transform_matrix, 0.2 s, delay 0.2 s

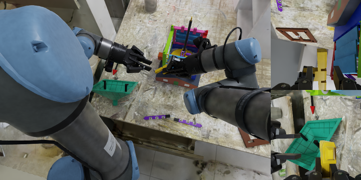R 452 48 237, 3 76 -64, -6 -64 -76, 11. L 467 125 238, 3 -87 -50, 98 13 -18, 28. Camera 91 7 885, 36 21 -91, 23 -96 -13
right matrix: 0.998 -0.065 0.026 0.452 -0.061 -0.642 0.764 0.048 -0.033 -0.764 -0.644 0.237; gripper: 0.011
left matrix: -0.219 0.975 0.031 0.467 0.478 0.135 -0.868 0.125 -0.851 -0.175 -0.495 0.238; gripper: 0.028

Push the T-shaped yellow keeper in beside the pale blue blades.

right matrix: 0.997 -0.066 0.025 0.452 -0.062 -0.642 0.764 0.048 -0.035 -0.764 -0.644 0.237; gripper: 0.000
left matrix: -0.197 0.980 -0.003 0.466 0.456 0.089 -0.885 0.148 -0.868 -0.175 -0.465 0.248; gripper: 0.033
